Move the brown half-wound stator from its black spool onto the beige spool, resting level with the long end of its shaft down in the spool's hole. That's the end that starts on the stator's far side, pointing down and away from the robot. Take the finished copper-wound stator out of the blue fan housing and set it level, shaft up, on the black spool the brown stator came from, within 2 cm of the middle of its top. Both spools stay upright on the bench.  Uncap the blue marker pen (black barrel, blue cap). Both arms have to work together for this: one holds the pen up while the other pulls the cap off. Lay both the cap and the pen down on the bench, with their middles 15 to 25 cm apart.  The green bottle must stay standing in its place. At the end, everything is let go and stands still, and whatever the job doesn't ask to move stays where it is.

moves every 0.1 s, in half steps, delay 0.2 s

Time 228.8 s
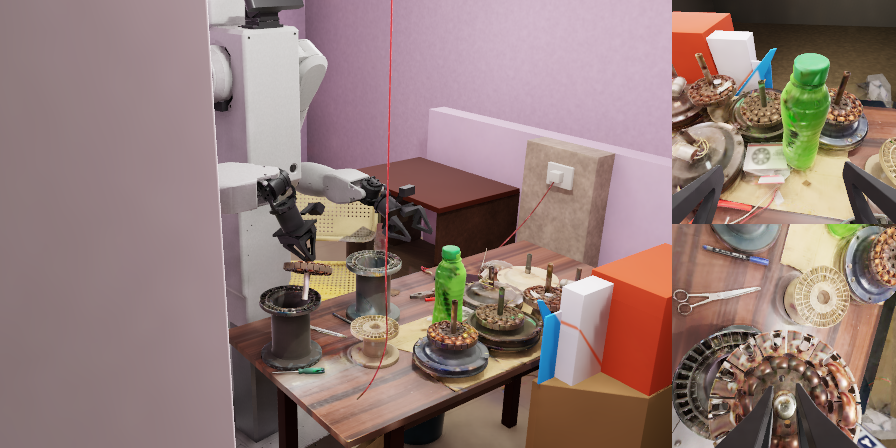C520 R484678664540591508571474435017e355633643 L560681716562538431426501433089e449669830

R520468488493500489490
R520466486493500489490
R520466488493498489490
R517466490495498491490
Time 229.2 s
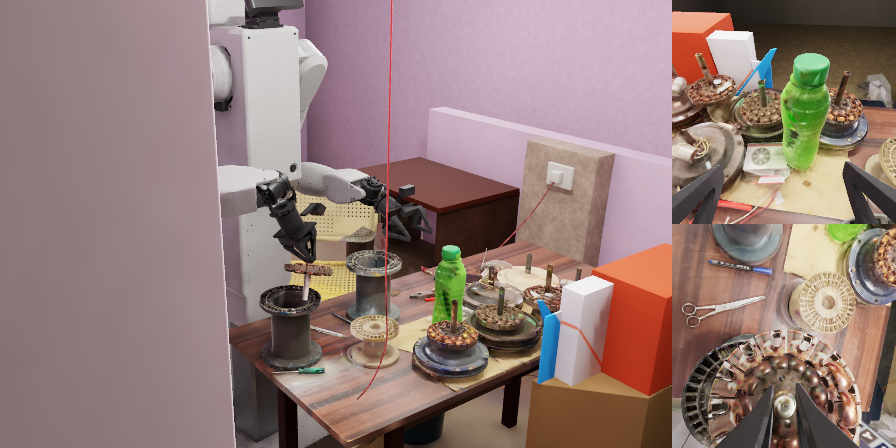C520 R484679666541591511569477432017e355635645 L560681716562538431426501433089e449669830

R515472492495498491490
R511482495497500494490
R504494499
hold
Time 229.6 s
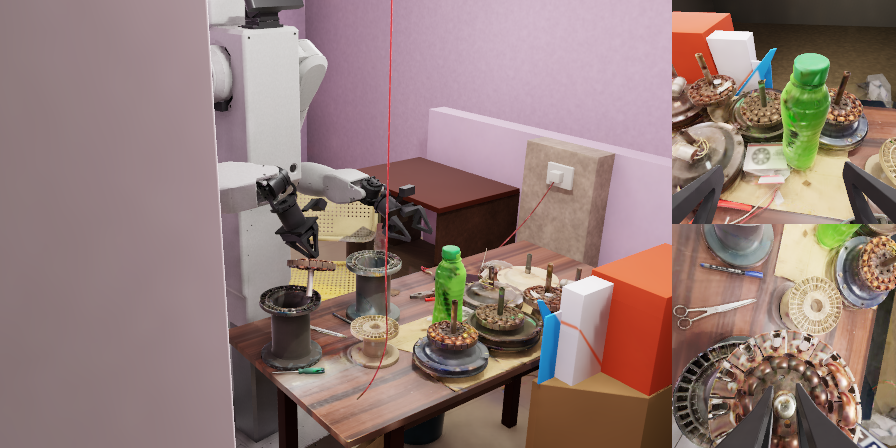C520 R486675664544589509569472433017e355635644 L560681716562538431426501433089e449669830

hold
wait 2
R522502499506504499490
R543504497513510496490
R592514493528520489490
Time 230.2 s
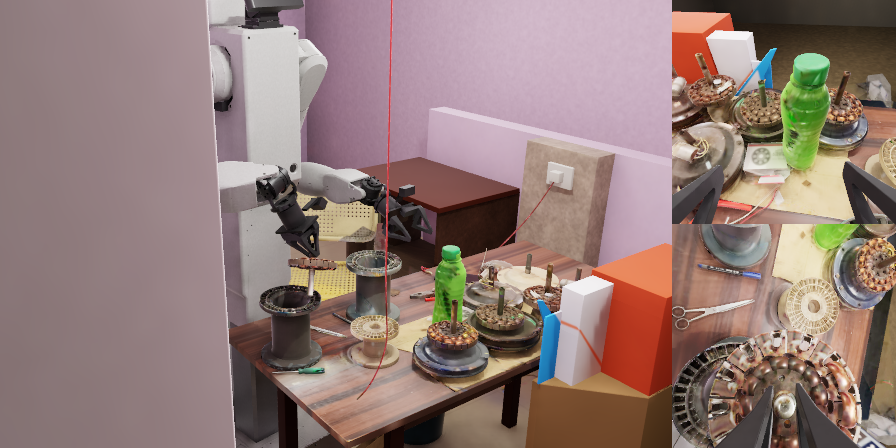C520 R486675664545589509568473432017e356636645 L560681716562538431426501433089e449669830

R628520492538528483490
R648544492547534480490e609616578
R659564500555536479490e618624601
R646578508557532481490e612614607
